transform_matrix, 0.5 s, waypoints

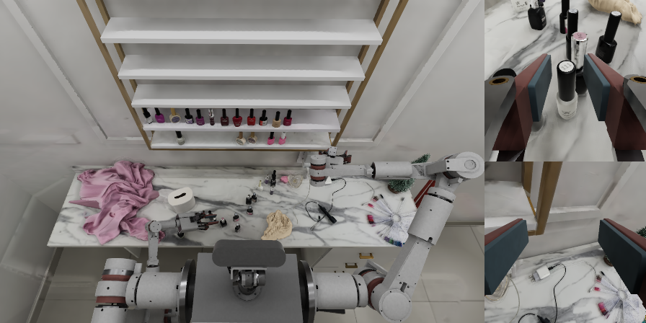R 527 -379 466, 72 -49 -49, -39 -87 30, 59. L 384 150 80, 30 -82 -48, -94 -34 -1, 28. Camera -114 18 1359, 55 0 -83, 0 -100 1
right matrix: 0.575 -0.388 0.721 0.527 0.023 -0.873 -0.488 -0.379 0.818 0.297 -0.493 0.466; gripper: 0.059
left matrix: 0.156 -0.942 0.298 0.384 -0.457 -0.336 -0.823 0.150 0.876 -0.008 -0.483 0.080; gripper: 0.028

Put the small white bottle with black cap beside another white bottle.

right matrix: 0.575 -0.388 0.720 0.527 0.023 -0.873 -0.488 -0.379 0.818 0.297 -0.493 0.466; gripper: 0.060
left matrix: 0.163 -0.940 0.298 0.383 -0.461 -0.340 -0.820 0.153 0.872 -0.004 -0.489 0.076; gripper: 0.000
